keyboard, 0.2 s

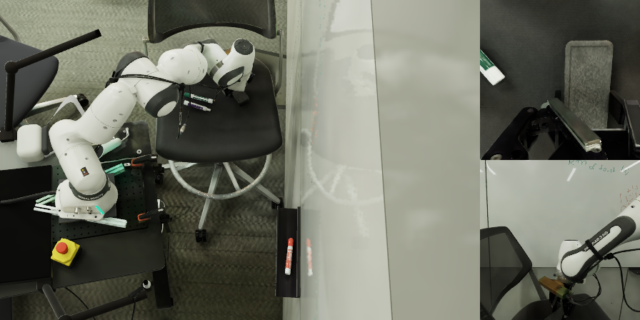R -16 1986 1288, -9 99 11, 82 1 57, 53. Camera 1982, 0 90 44, 100 0 0

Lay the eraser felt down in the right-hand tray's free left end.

> x41
